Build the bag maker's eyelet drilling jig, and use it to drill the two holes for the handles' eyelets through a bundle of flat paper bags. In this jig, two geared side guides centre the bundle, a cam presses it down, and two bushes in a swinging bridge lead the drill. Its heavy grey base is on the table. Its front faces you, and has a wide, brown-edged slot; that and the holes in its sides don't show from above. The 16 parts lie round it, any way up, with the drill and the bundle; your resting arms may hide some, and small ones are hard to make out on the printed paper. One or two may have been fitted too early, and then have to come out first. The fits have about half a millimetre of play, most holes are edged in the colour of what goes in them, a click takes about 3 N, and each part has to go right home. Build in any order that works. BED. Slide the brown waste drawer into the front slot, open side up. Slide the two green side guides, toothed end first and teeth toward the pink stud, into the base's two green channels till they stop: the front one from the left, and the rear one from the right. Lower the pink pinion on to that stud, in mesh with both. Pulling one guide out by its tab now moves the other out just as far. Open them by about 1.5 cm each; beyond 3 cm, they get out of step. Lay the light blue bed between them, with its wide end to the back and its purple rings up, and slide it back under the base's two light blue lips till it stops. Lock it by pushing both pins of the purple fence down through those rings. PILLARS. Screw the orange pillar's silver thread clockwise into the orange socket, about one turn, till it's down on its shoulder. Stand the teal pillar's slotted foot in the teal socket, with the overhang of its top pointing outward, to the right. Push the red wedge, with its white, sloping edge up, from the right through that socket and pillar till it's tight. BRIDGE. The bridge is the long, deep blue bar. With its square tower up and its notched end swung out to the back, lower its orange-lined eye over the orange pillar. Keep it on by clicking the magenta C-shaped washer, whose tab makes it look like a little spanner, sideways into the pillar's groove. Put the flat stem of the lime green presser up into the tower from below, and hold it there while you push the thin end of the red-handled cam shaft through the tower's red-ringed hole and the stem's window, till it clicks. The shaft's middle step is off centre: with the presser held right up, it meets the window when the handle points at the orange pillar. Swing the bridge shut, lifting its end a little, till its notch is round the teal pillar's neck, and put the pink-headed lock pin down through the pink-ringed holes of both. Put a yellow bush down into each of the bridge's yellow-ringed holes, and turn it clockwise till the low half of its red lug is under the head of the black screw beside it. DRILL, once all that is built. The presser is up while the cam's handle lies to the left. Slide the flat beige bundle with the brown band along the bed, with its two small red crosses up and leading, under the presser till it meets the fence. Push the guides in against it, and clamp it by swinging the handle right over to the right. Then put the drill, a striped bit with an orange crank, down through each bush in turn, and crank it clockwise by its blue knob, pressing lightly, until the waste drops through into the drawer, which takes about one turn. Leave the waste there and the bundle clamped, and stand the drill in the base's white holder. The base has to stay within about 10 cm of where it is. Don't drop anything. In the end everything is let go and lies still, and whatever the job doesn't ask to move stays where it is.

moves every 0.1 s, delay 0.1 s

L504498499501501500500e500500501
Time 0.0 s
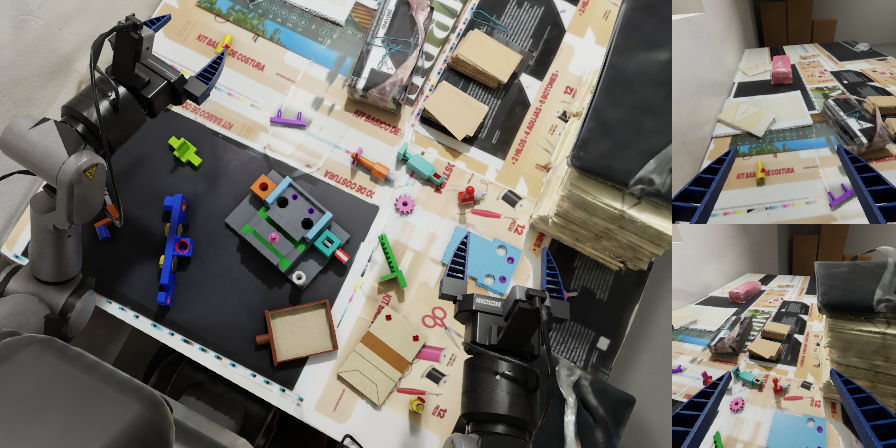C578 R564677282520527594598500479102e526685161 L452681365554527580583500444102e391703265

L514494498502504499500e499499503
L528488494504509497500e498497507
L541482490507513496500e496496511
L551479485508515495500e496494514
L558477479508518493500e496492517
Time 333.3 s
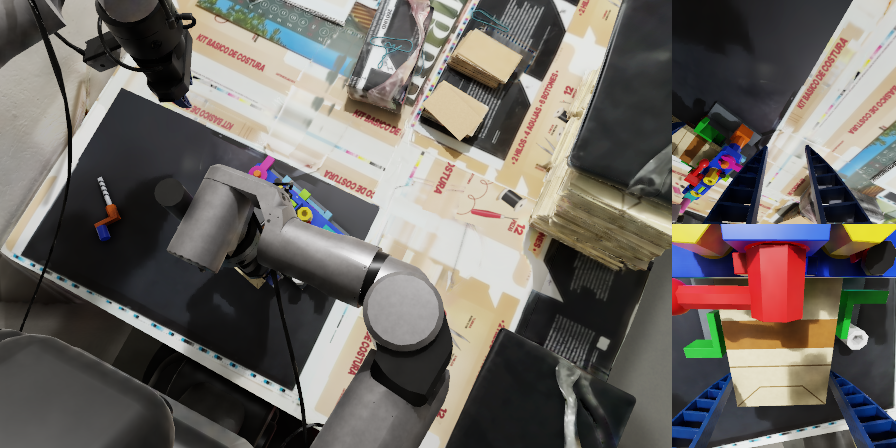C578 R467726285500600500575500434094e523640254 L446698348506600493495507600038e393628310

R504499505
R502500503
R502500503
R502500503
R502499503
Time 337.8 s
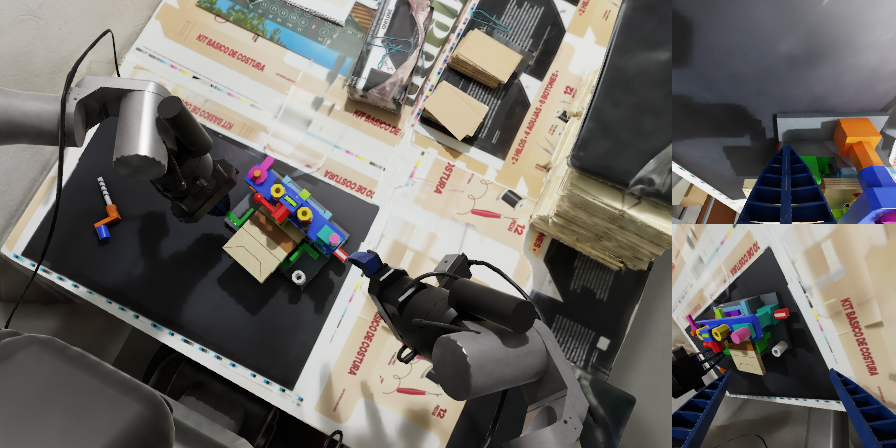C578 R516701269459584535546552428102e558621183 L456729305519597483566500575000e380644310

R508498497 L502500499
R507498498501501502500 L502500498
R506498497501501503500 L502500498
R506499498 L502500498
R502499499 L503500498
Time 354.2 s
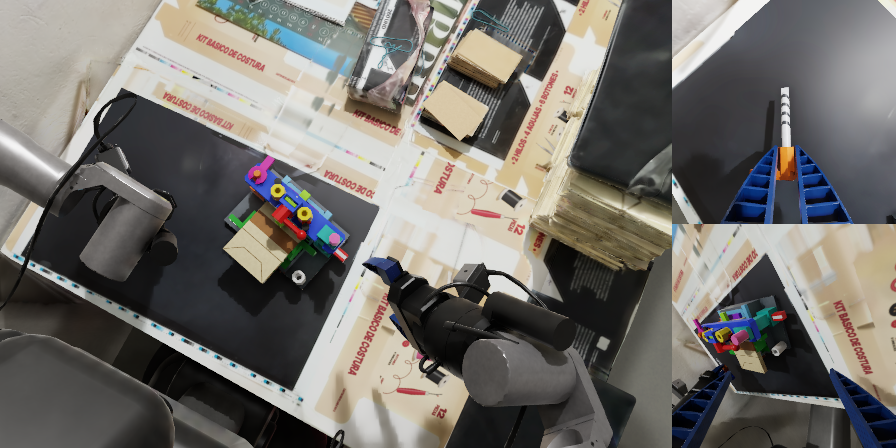C578 R520700267456582538542556428102e557619180 L418731308472590532587510548018e382646310

L559491491488491484490e508517498
L560486489486490482490e508518498
L560480490485489481490e507518497
L559475491484489480490e506518496
L557470492482489479490e506519495
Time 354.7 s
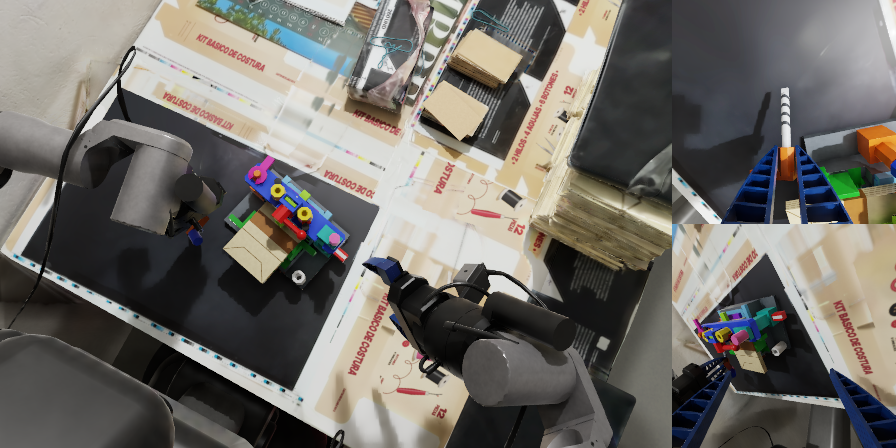C578 R520700267456582538542556428102e557619180 L447723303497600507578498562018e385654309

L553465495481488479490e504519495
L548461499481488478490e503518494
L542459503481489478490e502518494
L535458506482489479490e501517493
L529458509483489480490e501516493
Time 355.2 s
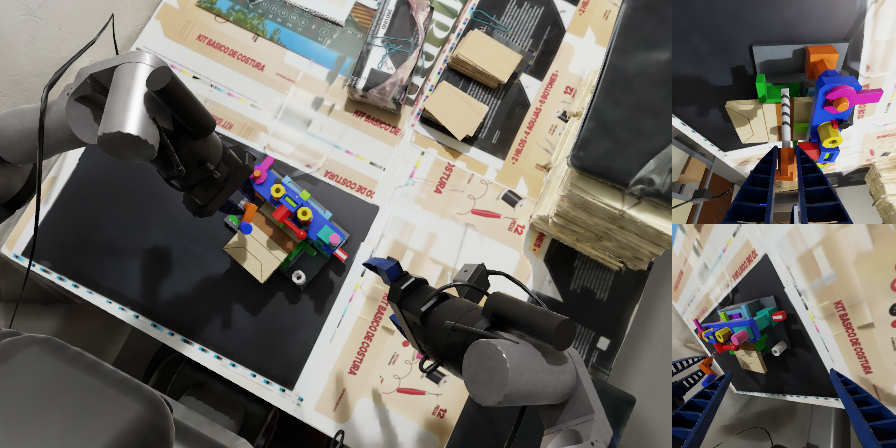C578 R520700267456582538542556428102e557619180 L471705302535591478563495577018e387663306

L522460512484490481490e500515493
L515464514486491482490e499514493
L510468514488493484490e499512494
L507474513490494487490e500509495
L505481510492495491490e500506497
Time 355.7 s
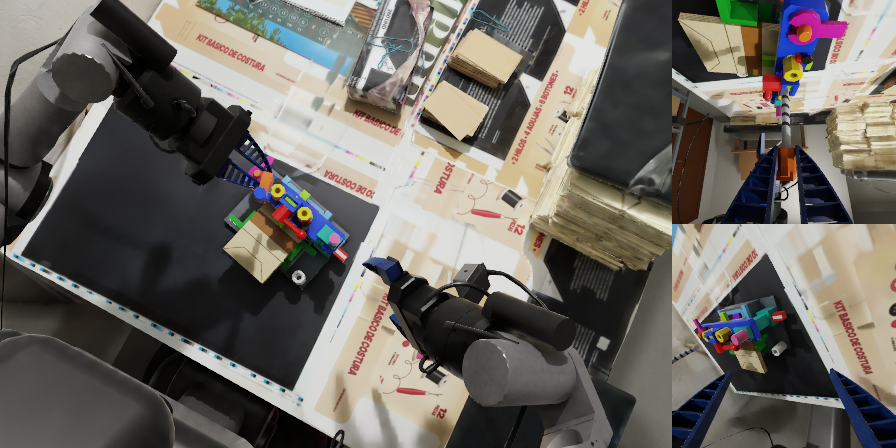C578 R520700267456582538542556428102e557619180 L480686308564568465550498587018e387670303

L502490506495497495490e500504498
L501496502e500502499
hold
hold
hold
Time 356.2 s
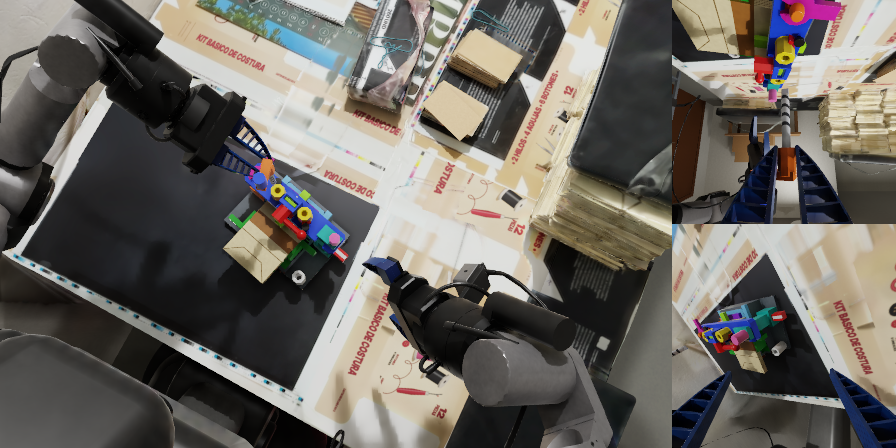C578 R520700267456582538542556428102e557619180 L480682310569562464546500589018e387671302

hold
L501507500
L501513500
L500515500
L500512500
L500510500e494500500
L500509500e493499500
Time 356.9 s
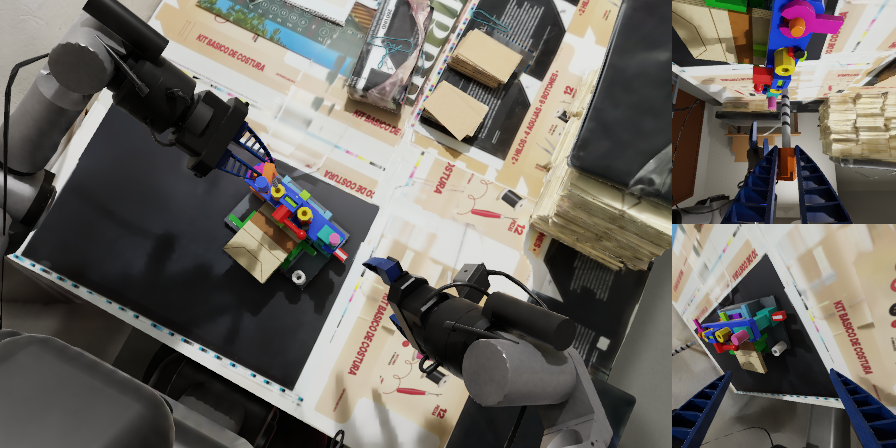C578 R520700267456582538542556428102e557619180 L481687310570562463546500589018e386673301

L498509501
L499509500
L499508500
L499505500
hold
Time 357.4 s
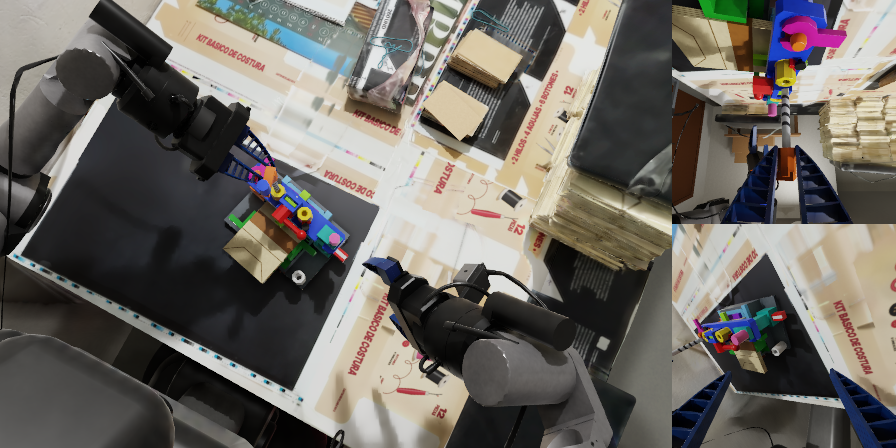C578 R520700267456582538542556428102e557619180 L481691310570562463546500589018e385674300

hold
hold
L500503500
L501505500
L500505500
L500504500
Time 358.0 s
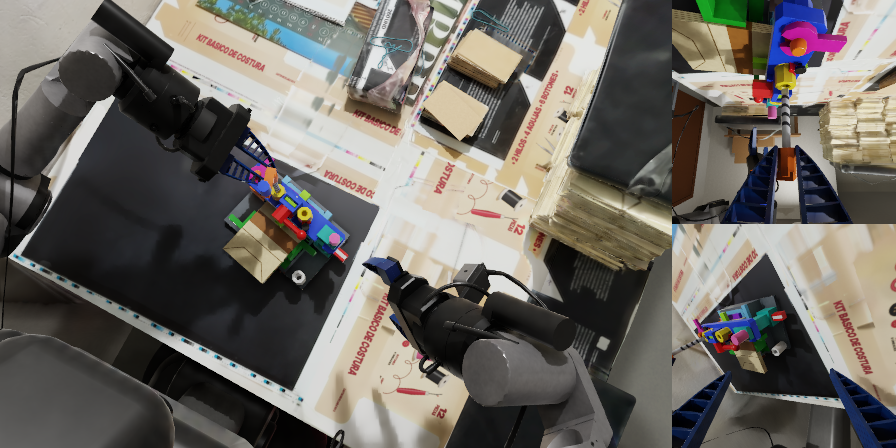C578 R520700267456582538542556428102e557619180 L481692310569562463546500589018e385674300

L500504500
L500504500
L500503500
L500503500
L500502500
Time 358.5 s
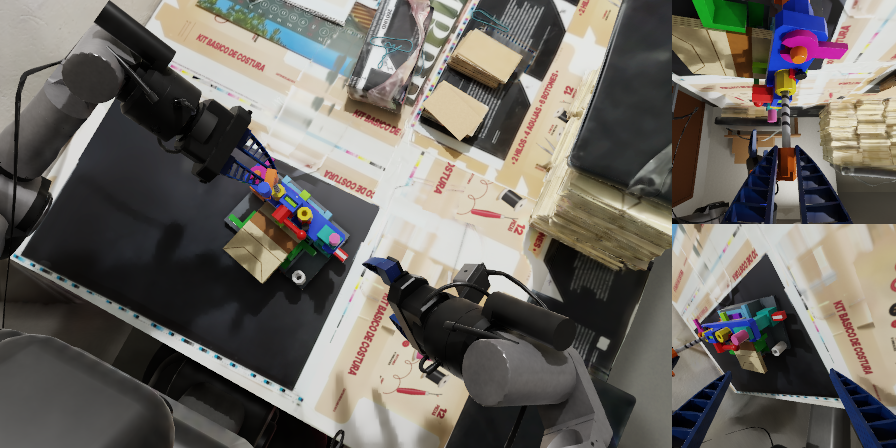C578 R520700267456582538542556428102e557619180 L481694310569562463546500589018e385675300

hold
hold
hold
L500508500
L500515500
L500518499
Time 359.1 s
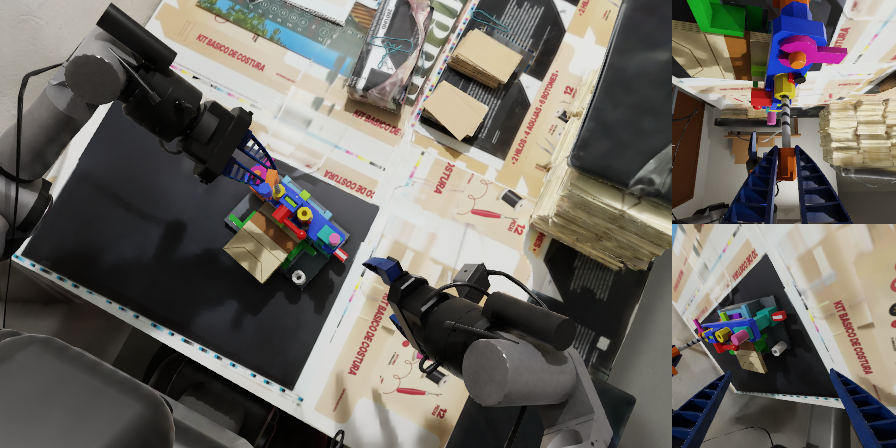C578 R520700267456582538542556428102e557619180 L481696310570562464546500589018e384676299

L500515500
L500512500
L500510500
L500508499
L500508500
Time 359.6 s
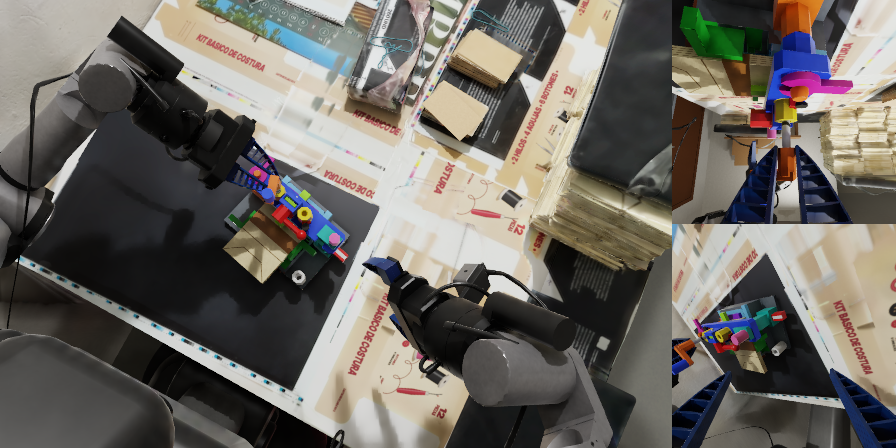C578 R520700267456582538542556428102e557619180 L481702310569562463546500589018e384678297

L500508500
L500507500
L500505499
L500503500
hold
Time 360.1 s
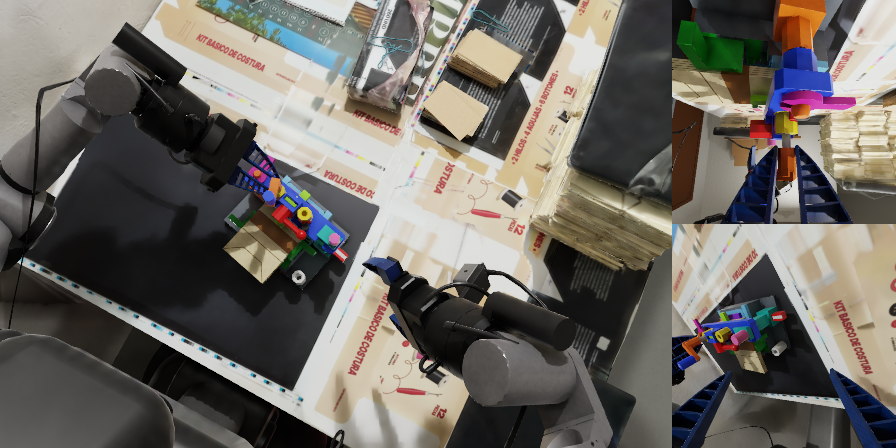C578 R520700267456582538542556428102e557619180 L481706310569562463546500589018e384679296

hold
hold
hold
R489497510498498496460 L500500500501500501516
R478494519497496491460 L500500500501500501516
R470489524498493492460 L500499500500500500513
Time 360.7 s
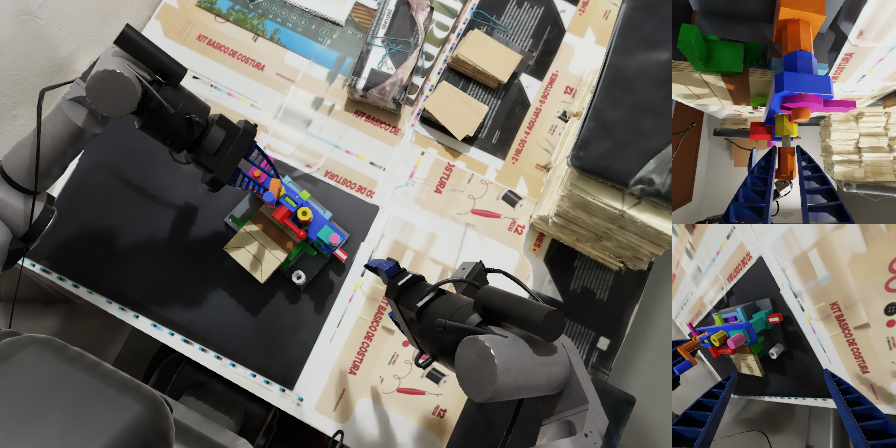C578 R519701269460585535544551426080e558621183 L481706310569562464546500589025e384679296

R471489524498493492465 L494496503
R472489526497493491477 L489492506
R472490523497493491490 L488491507
R472491523496493491500 L484491512501498505500
R472491524495493491500 L479490518501497510500
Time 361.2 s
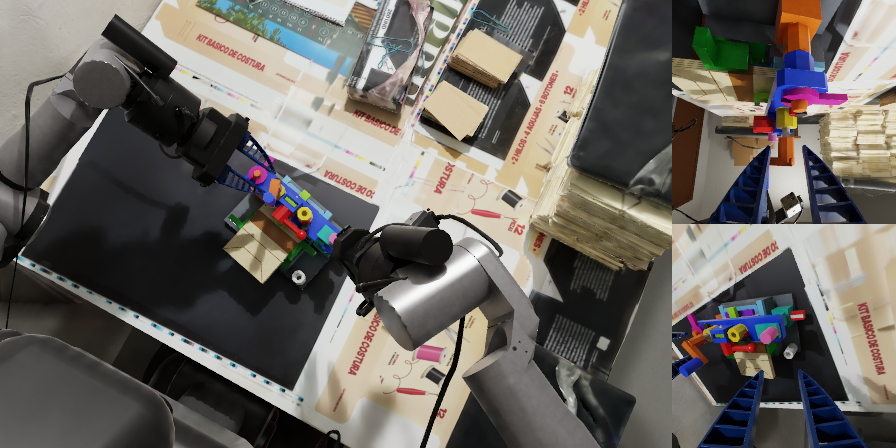C578 R506697280471592525559538428035e558626206 L477703312569563464546501589032e382677298

R473491524496494492500 L480489520501496511500
R474492523496494491500 L483493519501495511500
R473492523495493491500 L483497519501495513500
R473492522495494492500e467500549 L485497518501495512500
R474492523495494492500e462499546 L486497517501495512500e499474512
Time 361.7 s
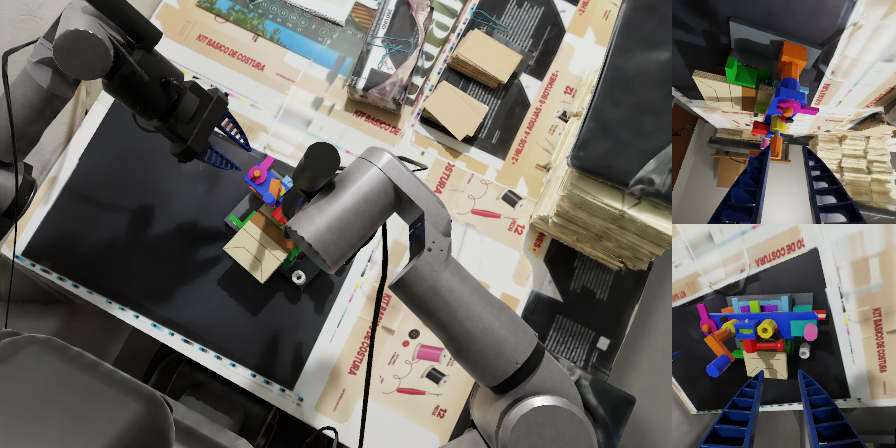C578 R494693291484598513571521432035e546626232 L468700321557576469538509592032e382668303

R471492524494494492500 L485499518501494513500e500471512
R473493523495494492500 L486499518502494513500
R475505520495494492500 L484498519502494514500
R477516520495495493500 L482498522502492516500
R484513512496497495500 L488497516502494510500
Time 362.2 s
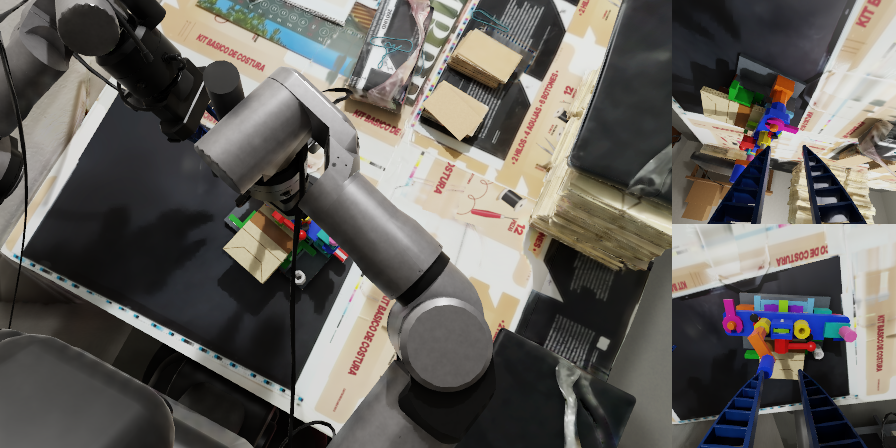C578 R481693302496600503579505439035e527625251 L460700330541588476525515596032e384657308

R495504504 L487497516503494510500e502475506
R500500501e498490500 L481499521503492515500e506470507
Re499489499 L479497525505491517500
R503499502 L484497520504492514500
R501499501 L489498515503494510500
